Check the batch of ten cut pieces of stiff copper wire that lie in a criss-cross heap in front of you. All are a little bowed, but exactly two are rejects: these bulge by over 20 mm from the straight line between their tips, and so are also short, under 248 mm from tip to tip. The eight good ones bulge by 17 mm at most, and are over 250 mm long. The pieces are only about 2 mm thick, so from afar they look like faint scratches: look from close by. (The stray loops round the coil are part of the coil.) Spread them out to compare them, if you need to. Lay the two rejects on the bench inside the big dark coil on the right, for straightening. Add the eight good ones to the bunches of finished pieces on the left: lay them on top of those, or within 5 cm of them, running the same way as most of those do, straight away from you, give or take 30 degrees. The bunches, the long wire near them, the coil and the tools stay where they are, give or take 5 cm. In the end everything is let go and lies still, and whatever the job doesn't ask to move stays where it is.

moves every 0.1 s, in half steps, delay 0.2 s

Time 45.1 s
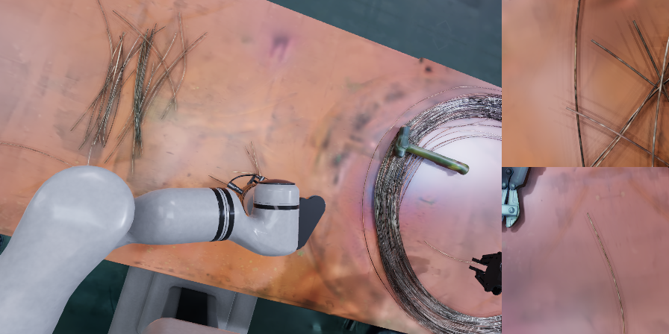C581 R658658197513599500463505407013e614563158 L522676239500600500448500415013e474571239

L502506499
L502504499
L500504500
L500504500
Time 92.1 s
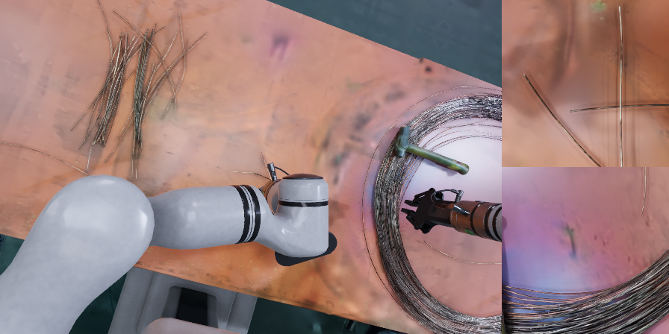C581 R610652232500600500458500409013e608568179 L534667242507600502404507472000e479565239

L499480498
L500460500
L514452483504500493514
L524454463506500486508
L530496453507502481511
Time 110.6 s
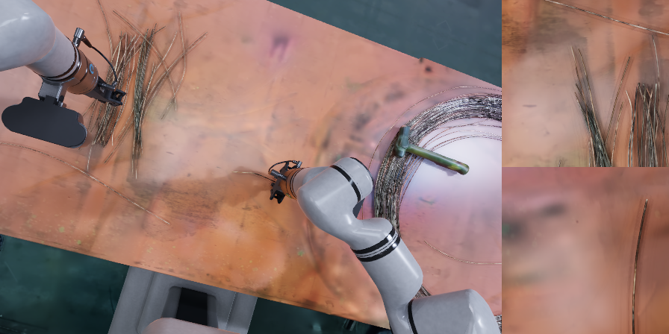C581 R542675245500600500458500409013e571586202 L454655286500600500404500527013e421556247

R502506501
R502508499
R502510499
R499508498
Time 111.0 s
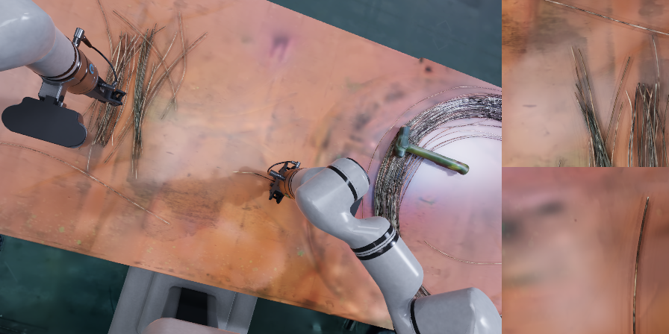C581 R542676245501600500458500409013e572585202 L454655286500600500404500527013e421556247

R499506498
R499504498498500501489
R499504496498500501489
R498502494
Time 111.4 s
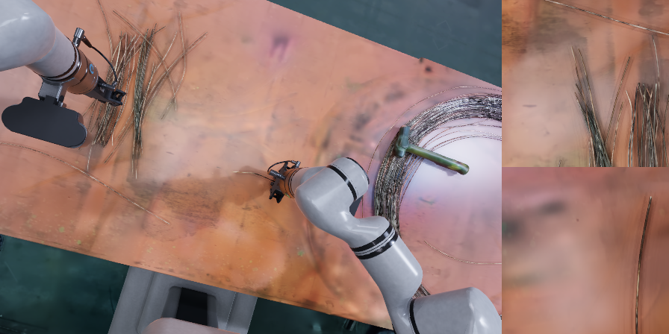C581 R542677246501600500458501409008e572585202 L454655286500600500404500527013e421556247

R497502497
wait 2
R499486498
R499470498
R502442501e525472513
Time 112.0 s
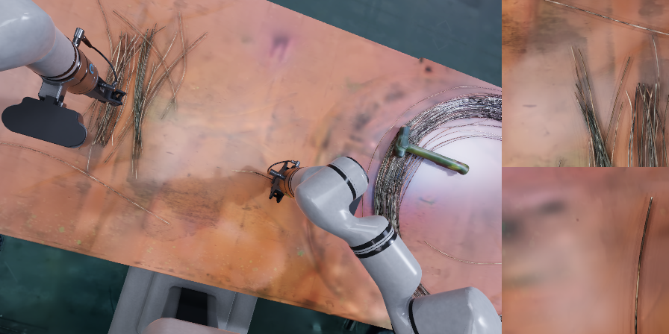C581 R542677245500600500458500409001e572585203 L454655286500600500404500527013e421556247

R506422505e528464517
R509450508
R508486506
R504498501
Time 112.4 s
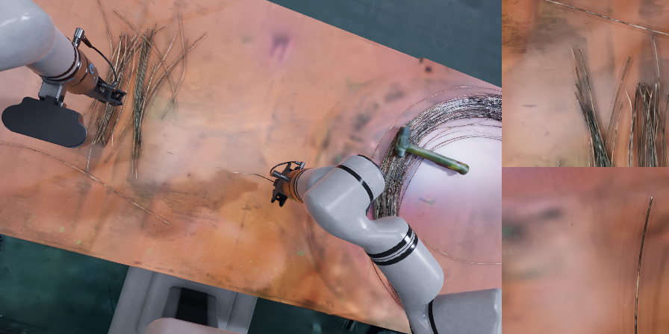C581 R541666244500600499458499409001e575581204 L454655286500600500404500527013e421556247

R504498501
R504498501
hold
hold
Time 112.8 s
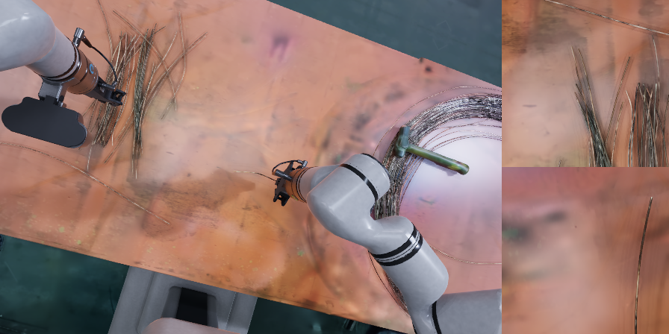C581 R542665245500600499458500409001e576580205 L454655286500600500404500527013e421556247

hold
R530498495502500499500
R559498488503500497500
R604500477505502494500
R627498472505502494500
R643500469504504493500
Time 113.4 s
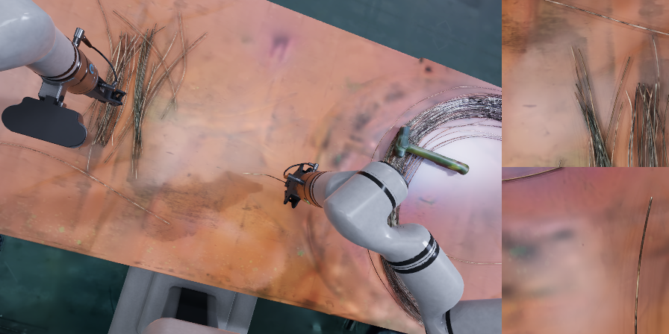C581 R549664243501600502459502409001e582580201 L454655286500600500404500527013e421556247

R639498470506504492500e569500423
R639496470506504494500e561498419
R640498466506504494500
R639498468506504494500
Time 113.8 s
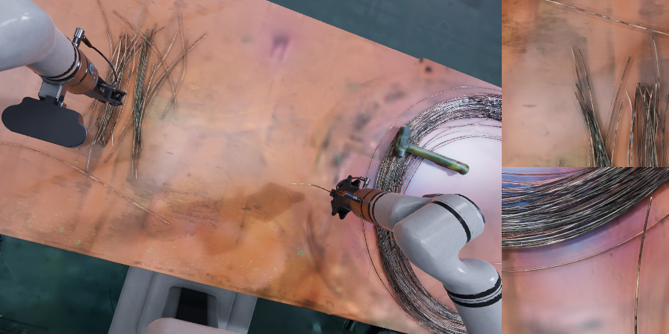C581 R577663238505600506459508409001e597579187 L454655286500600500404500527013e421556247

R637496469505504494500
R637496469506504494500
R636496467506504494500e522486441
R638496464505504494500e514490450
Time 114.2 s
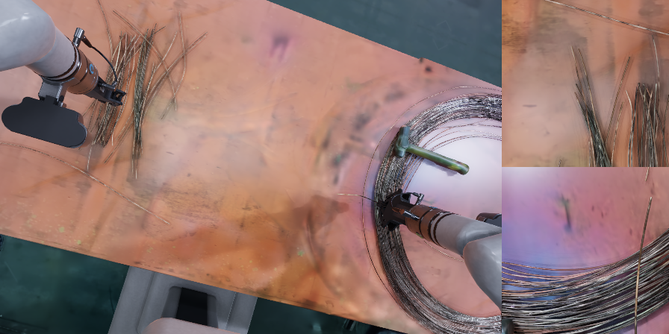C581 R605663232509599510460513409001e607575173 L454655286500600500404500527013e421556247

R634498468505504494500
R632496468506504494500
R633494470506504494500
R623510471506504494500
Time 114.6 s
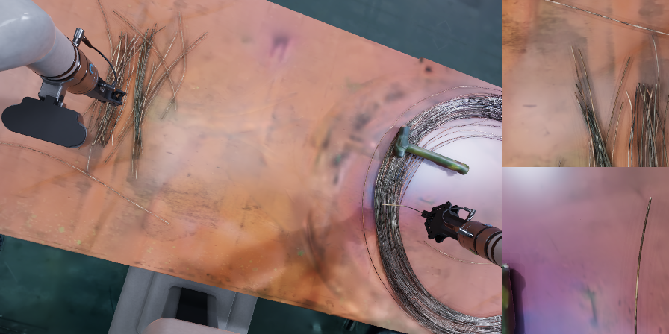C581 R633662226513598514460518410001e610572164 L454655286500600500404500527013e421556247

R611526479506504494500
R563542493506502498500
R521552506
R497544511
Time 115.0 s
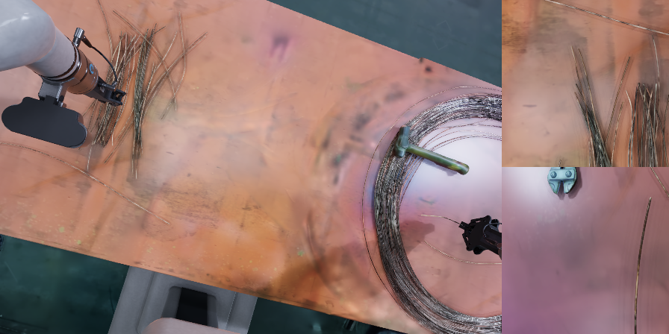C581 R658665219518597517460523411001e611571165 L454655286500600500404500527013e421556247

R495530510
R496516507502500499514
R495506506500500500513
R499502502500500500509
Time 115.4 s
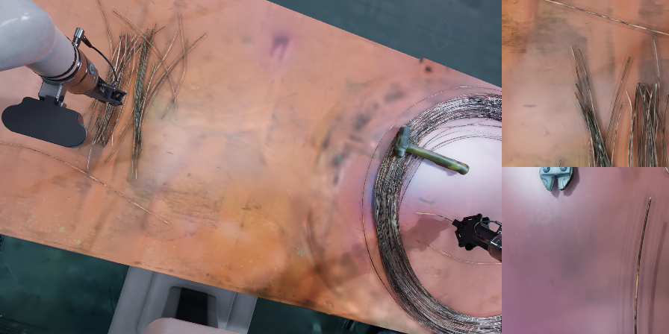C581 R659673220518597518460524412002e608574170 L454655286500600500404500527013e421556247

hold
hold
hold
hold
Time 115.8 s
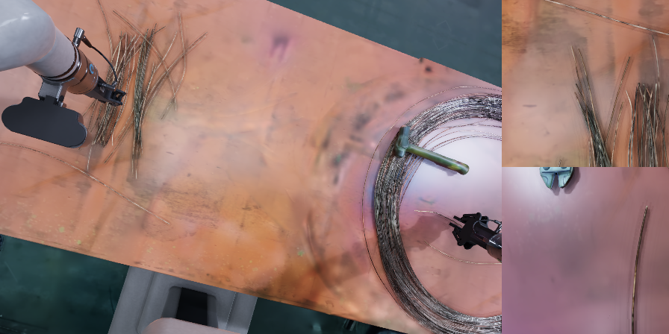C581 R659673220518597518459524412013e608574170 L454655286500600500404500527013e421556247

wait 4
R500476500
R500454500
R506426492
R508412485
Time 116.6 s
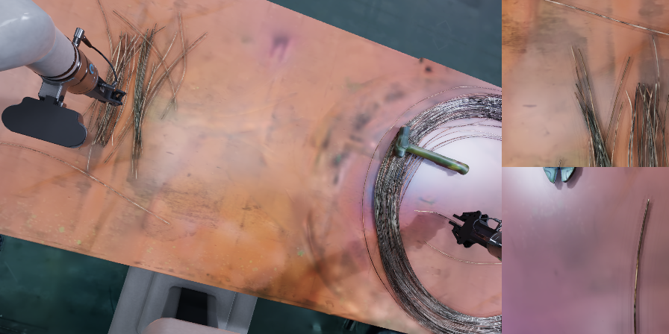C581 R658670222517597519459525412013e609573169 L454655286500600500404500527013e421556247

R510426491
R508448491
R502476493
R504492493
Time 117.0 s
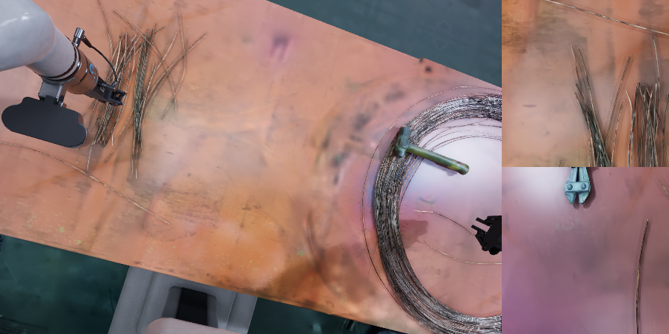C581 R659655221518597519460525412013e613567163 L454655286500600500404500527013e421556247

R500500494
R501500496
hold
hold
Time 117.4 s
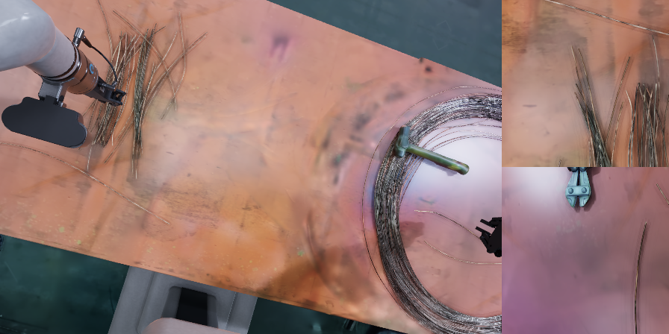C581 R659653221518597519460525412013e613565163 L454655286500600500404500527013e421556247

hold
hold
hold
hold
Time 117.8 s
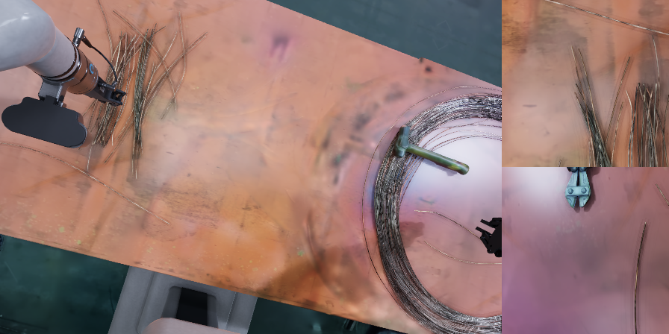C581 R659653220518597519460524412013e613565163 L454655286500600500404500527013e421556247

hold
hold
hold
hold
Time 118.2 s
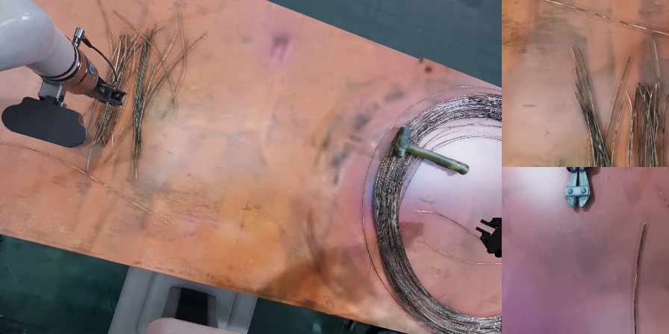C581 R659653220518597519460524412013e613565163 L454655286500600500404500527013e421556247

hold
hold
hold
hold
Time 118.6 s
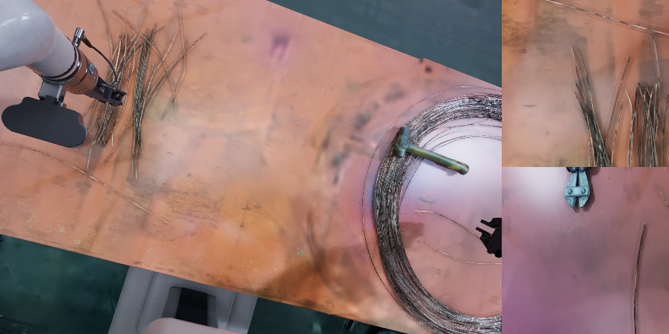C581 R659653220518597519460524412013e613565163 L454655286500600500404500527013e421556247

done
